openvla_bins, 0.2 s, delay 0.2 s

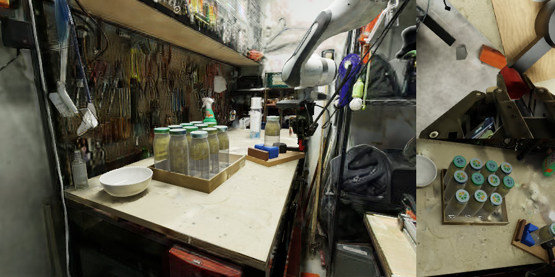R 396 16 868, 0 99 15, -27 -15 95, 24. Camera 262, -1 -98 -19

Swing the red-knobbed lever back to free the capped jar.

121 129 122 129 156 133 0
